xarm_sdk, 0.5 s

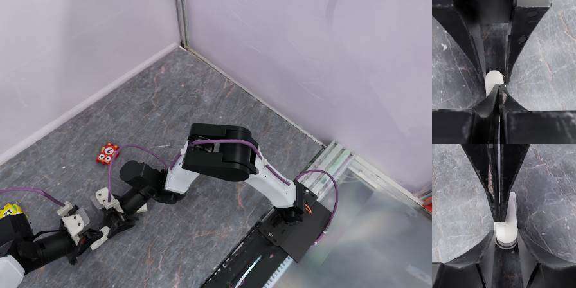R 329 89 22, 9 97 -24, 100 -9 1, 27. L 325 107 50, -8 -82 -57, -100 10 0, 0. Camera -1 8 805, 34 -36 -87, -72 -70 1
right.set_servo_cartesian([329.4, 89.0, 22.0, 177.9, -75.9, 86.8])
right.set_gripper_position(269)
left.set_servo_cartesian([324.7, 107.3, 50.2, 179.7, -55.5, -95.4])
left.set_gripper_position(0)

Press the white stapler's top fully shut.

right.set_servo_cartesian([329.6, 89.1, 22.1, 178.0, -75.9, 86.6])
right.set_gripper_position(123)
left.set_servo_cartesian([330.2, 108.8, 47.6, 179.8, -55.0, -95.0])
